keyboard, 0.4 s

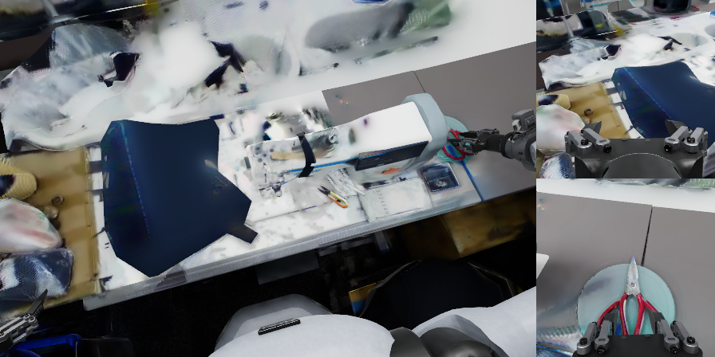R 578 936 505, -28 79 55, 89 -1 46, 44. L -481 709 46, 7 57 82, 99 3 -10, 90. Camera 966, 0 93 37, 100 0 0

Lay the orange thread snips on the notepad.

R> a24 r22 s62 q3 x1
